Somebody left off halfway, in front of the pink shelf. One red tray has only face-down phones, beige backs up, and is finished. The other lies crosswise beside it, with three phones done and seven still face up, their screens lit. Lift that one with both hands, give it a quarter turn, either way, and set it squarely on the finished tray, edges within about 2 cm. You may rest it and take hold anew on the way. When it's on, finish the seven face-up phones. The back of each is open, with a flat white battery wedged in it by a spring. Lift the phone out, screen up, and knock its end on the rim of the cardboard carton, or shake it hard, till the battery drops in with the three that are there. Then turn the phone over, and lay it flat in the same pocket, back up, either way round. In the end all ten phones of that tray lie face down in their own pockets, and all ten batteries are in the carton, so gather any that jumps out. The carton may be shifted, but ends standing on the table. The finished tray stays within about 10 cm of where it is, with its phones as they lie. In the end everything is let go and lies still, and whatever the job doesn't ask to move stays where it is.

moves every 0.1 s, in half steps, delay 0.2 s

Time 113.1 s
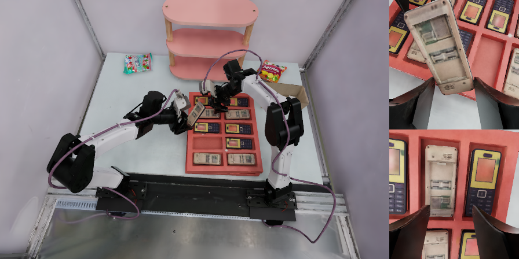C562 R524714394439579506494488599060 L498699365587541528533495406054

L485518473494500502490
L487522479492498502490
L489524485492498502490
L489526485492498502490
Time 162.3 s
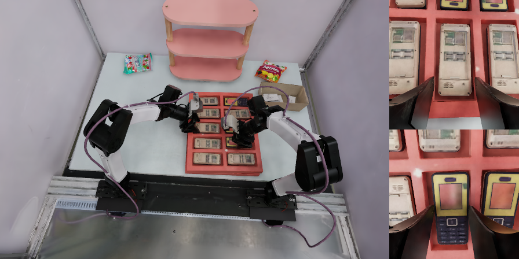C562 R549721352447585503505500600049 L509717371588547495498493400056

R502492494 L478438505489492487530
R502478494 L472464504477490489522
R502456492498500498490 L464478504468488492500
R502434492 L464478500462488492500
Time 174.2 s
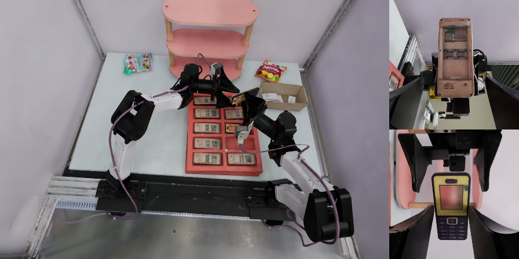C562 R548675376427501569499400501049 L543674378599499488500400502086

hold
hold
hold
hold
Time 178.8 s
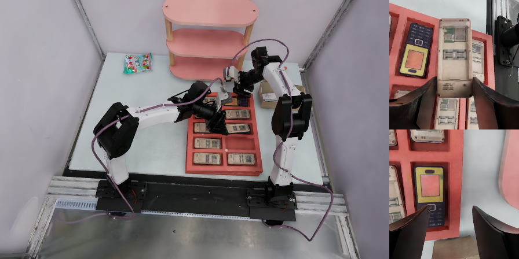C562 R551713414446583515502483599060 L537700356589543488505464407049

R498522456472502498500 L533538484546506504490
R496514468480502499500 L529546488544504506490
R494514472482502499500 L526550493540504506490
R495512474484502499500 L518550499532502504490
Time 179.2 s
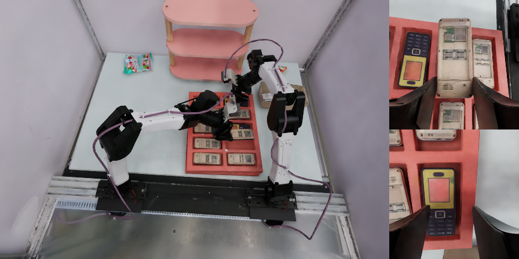C562 R552718410447585507503494600060 L543703351588547493500485401049

R495508476484502499500 L510546503520500505490
R495508476484500499500 L504538506510498503490
R495508476486500499500 L502532506
R495506476486500499500 L500530500500500502490
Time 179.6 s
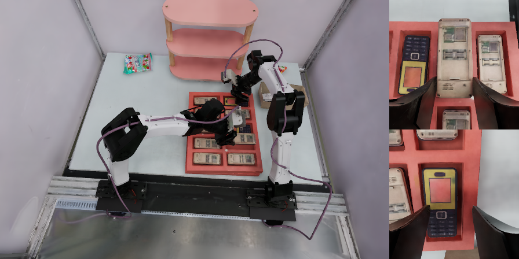C562 R552719410448585506504495600060 L545709351586551498499497400049

R495504478488500501500 L500526498
R495502482490500501500 L500528496
R495500490 L498530496498500504490
R498500496 L498528494
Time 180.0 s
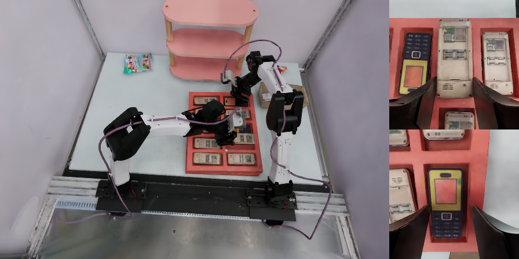C562 R552720408448585502504500600060 L545711351586552499500498400049

L498526494
L498522494
L498518494
L498518492
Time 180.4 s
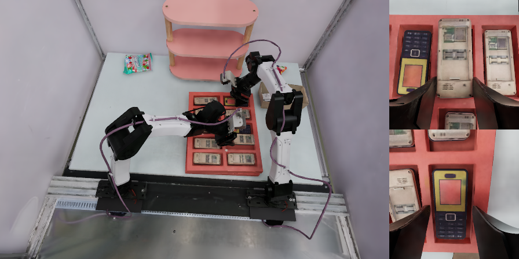C562 R551720407448586501504502600060 L545712352585552499500498400049

L498518492
L498516492
L500514494
L502508496
hold
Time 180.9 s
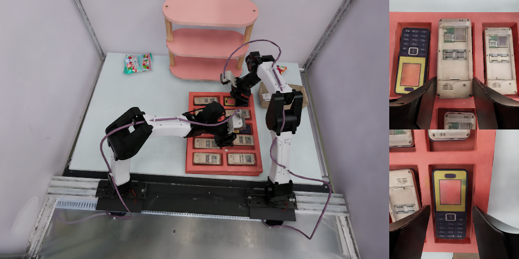C562 R551720407448586501504502600060 L545714351585553499500497400049

hold
hold
hold
hold
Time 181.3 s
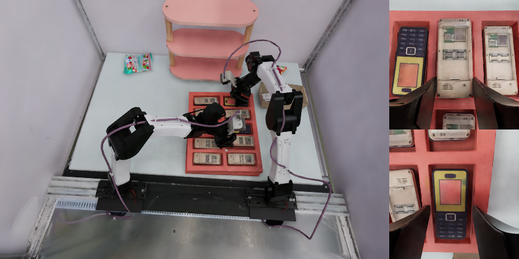C562 R551720407448586501504502600060 L545714351585553498500498400049

hold
R498504502 L500502498
R498510500498500500500 L504504498498502498490
R500518498 L504510498
R500526496494500498500 L502518498496502502490
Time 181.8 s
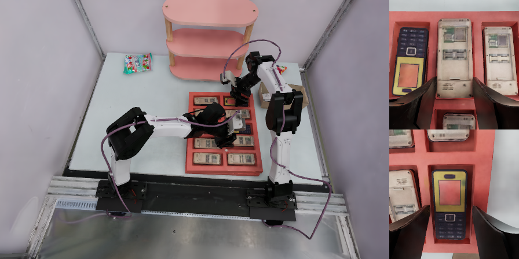C562 R551720407448585501504501600060 L545714351585553499500498400049

R502548492488500499500 L500522496496502502490
R501574488484500497500 L500520494494502504490
R501590488488500499500 L500512496
R501606490492500498500 L502504496
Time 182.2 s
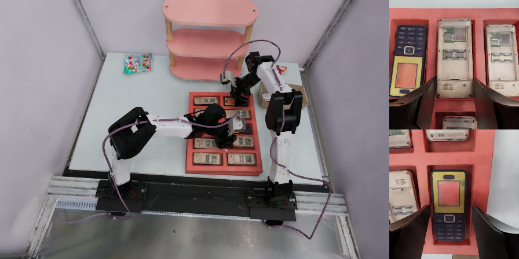C562 R551721407448585500504502600059 L545717351584554498500497400049

R502614492496500498500 L502500496498502500514
R502618494498500496500 L502498496498502500508
R502618492494500494500 L502498496498502500507
R502616492492498492500 L502498496
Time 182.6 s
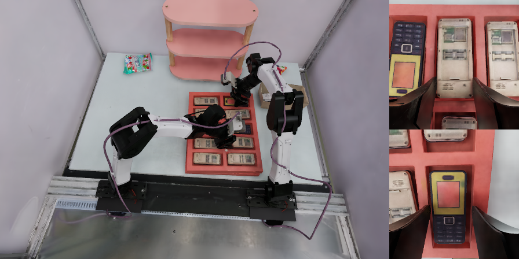C562 R551722407445584503505499600058 L545718351584554498500497400058

R502614492489496491460 L502482498500502496500
R502616492489496489460 L504466498502502494500
R500614500495494488460 L504440498505502488500
R502614500495494488460 L504412500509502481500
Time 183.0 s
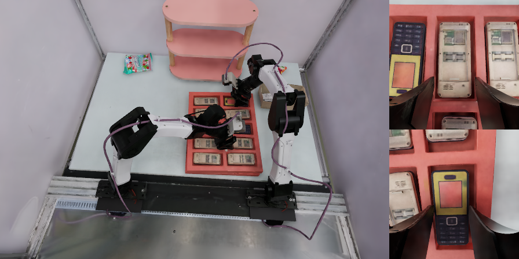C562 R551722406444583503507501600049 L545718351584554498499497400056

R502584500495494488460 L488408501497498478530
R502554500495494488490 L470414502483492479530
R500542502495494488490 L462440502475492483522
R500516502497494488490 L450462507467488488500
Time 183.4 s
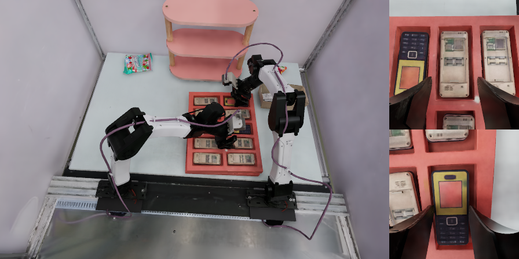C562 R551721406444583503507501600049 L545709350588548497499497400085

R500490502499494488490 L447468511461486488500
R500480502501494488490 L452468505465488488500
R502454500501494490490 L454456506465490484500
R508426494501496490490 L456448506465490482500
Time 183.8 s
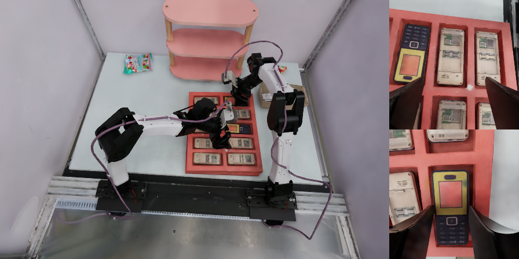C562 R550720407445583502506501600049 L538708351589545496506480402086

R512424491500498492490 L458454504467490484500
R537446482503496476490 L452452509463488484500
R561474475502494460490 L448450507457488482500
R583490473503494444490 L441446511453486481500
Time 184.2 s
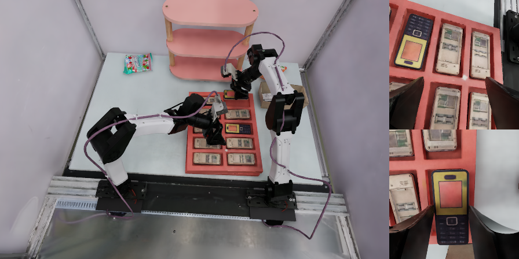C562 R550709410445583506505496600049 L532703353592538495510464407086

R593478479509492437490 L437444513449486481500
R597462485515492435490 L439440513449486479500
R598448489518490433490 L443440511449486479500
R598432493522490433490 L442440509447486479500
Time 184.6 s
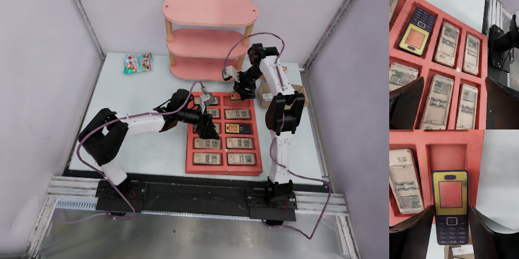C562 R560711408465594504501496600049 L523698356595530496514442419086

R596426493522490431490 L443440511447488481500
R594422497522490431490 L443438513447488481500
R594424503520490431490 L443438515449488481500
R589424513520492429490 L443440515447488481500
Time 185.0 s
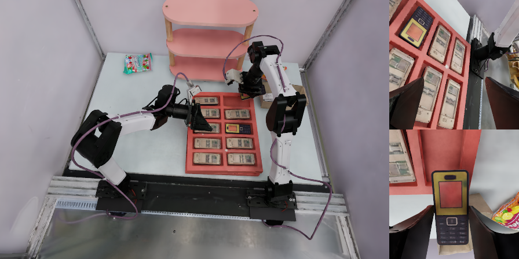C562 R570706410490599512495488599049 L515692360598521498515423438086

R585420525522492429490 L445440517447486481500
R574426528521492439490 L455446512457490484500
R560438527519494449490 L466456508467492488500
R551458521514496457490 L476464503477496491500
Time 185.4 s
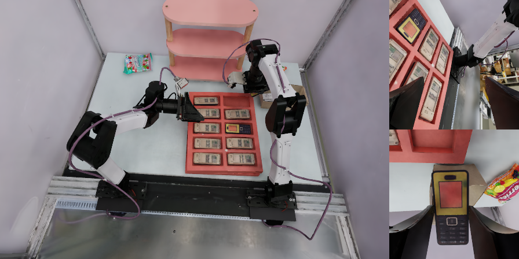C562 R579701413515597519487483598049 L507686364599513502512409461086

R543468520512498463490 L478472501482496493500
R537474520510498465490 L476476503484494493500
R535478520510498467490 L476478505486494495500
R533482518508498468490 L478478505488494495500
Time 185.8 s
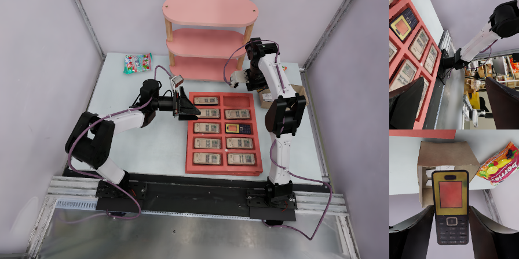C562 R583698415525594523483481597049 L505682365600509502509405471086

R529484514506498472490 L482480505492496496500
R527488509505500476490 L486484503496496496500
R522490505503500480490 L488488501
R520490503501500482490 L490490501
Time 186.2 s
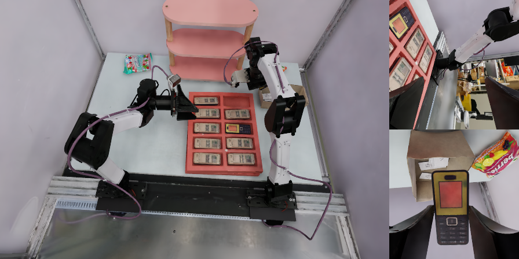C562 R584697417530592526481479596049 L504681365600508503508403477086

R520492501501500482490 L488492501
R520492499501500482490 L488492501
R518490499501500484490 L490494501
R514490499501500486490 L494496500
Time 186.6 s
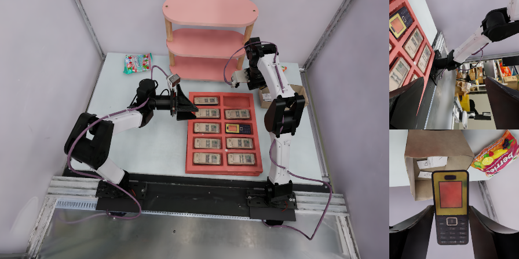C562 R585697418532591526480479596049 L503680365600507504508403477086

R510486499503502490490
R508488500504502494490
R504492498
R502494498
